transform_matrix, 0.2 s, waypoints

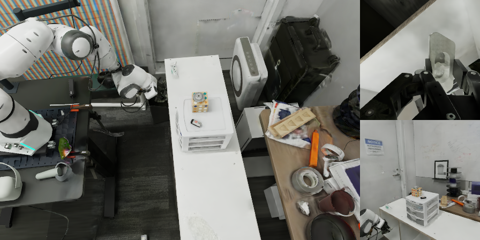R 575 329 99, 55 7 -83, 47 80 38, 35. Camera 593 -421 1263, 3 45 -89, 100 -6 0
matrix: -0.688 0.467 0.555 0.575 0.596 0.800 0.066 0.329 -0.413 0.376 -0.830 0.099; gripper: 0.035

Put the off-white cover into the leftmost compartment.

matrix: -0.638 0.386 0.666 0.631 0.606 0.785 0.126 0.343 -0.474 0.484 -0.735 0.095; gripper: 0.000
